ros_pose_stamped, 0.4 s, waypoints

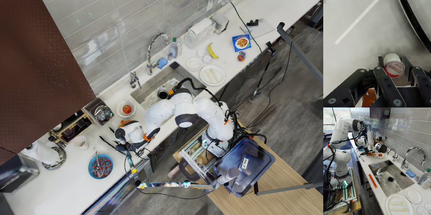R 405 474 191, 18 -17 -97, 68 74 0, 34. Camera -145 622 1713, 34 -30 -89, -65 -76 0
pose: {position: {x: 0.4053, y: 0.4739, z: 0.1908}, orientation: {x: 0.361, y: 0.924, z: -0.047, w: 0.114}}
gripper: {position: 0.0339}

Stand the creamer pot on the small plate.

pose: {position: {x: 0.4003, y: 0.4777, z: 0.2170}, orientation: {x: 0.365, y: 0.923, z: -0.046, w: 0.114}}
gripper: {position: 0.0007}
